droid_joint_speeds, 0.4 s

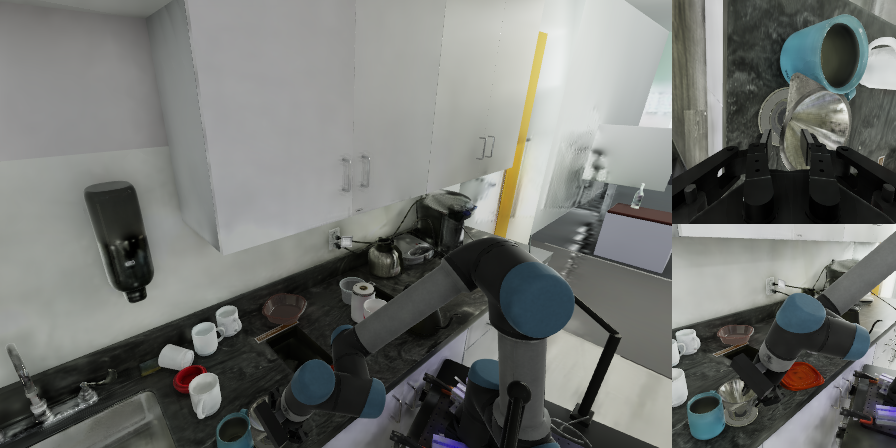R joints -125 -78 116 -148 -112 -43, 287 490 89, 48 4 -87, 87 8 49, 31. Camera -241 757 852, 71 -60 -37, -65 -76 0

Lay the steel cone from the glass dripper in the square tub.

[0.00, 0.00, 0.00, -0.01, 0.00, 0.00, 1.00]
